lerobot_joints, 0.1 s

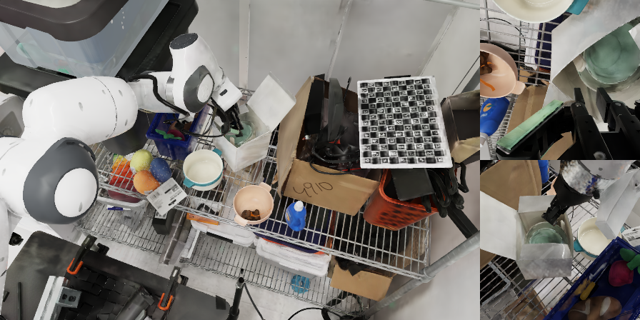R joints 10 54 -20 -73 -5 132 76, 781 -120 169, 11 -34 -94, 96 29 1, 21. Camera 158 -366 1038, 51 20 -84, 37 -93 1
{"j1.pos": 9.9, "j2.pos": 54.4, "j3.pos": -20.2, "j4.pos": -72.6, "j5.pos": -5.1, "j6.pos": 132.5, "j7.pos": 75.5, "grip.pos": 24}

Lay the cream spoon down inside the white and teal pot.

{"j1.pos": 3.9, "j2.pos": 56.6, "j3.pos": -13.2, "j4.pos": -63.7, "j5.pos": -6.0, "j6.pos": 123.2, "j7.pos": 51.0, "grip.pos": 29}
